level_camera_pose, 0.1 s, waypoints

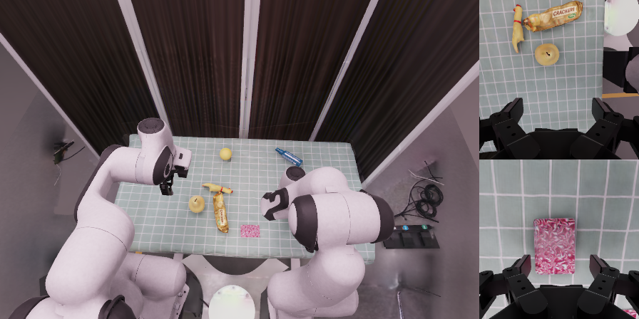R 219 1180 454, 1 100 0, -1 0 -100, 73. L -226 916 445, 0 100 -3, -11 -3 -99, 85. Camera 1222, 2 86 51, 100 -2 0
R555795364501600500499500400073 L444729361500600497489497401085

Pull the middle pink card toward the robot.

R557799365500600500501500400073
